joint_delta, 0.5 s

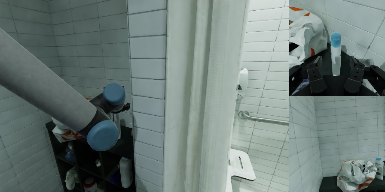R joints -228 -77 130 -166 -39 -60, 569 -143 497, 75 34 -57, 41 -91 0, 58. Camera -71 -427 798, 93 19 -31, 19 -98 -2

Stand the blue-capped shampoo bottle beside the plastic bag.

R566607449385475578499
